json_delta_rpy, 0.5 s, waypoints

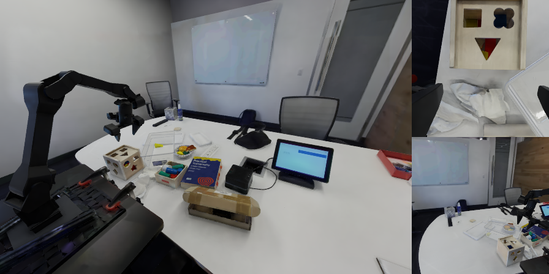R 380 139 262, -6 32 -94, 100 8 -4, 86. Camera 18 -570 589, 76 46 -46, 50 -86 -3

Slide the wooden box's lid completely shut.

{"done": true}
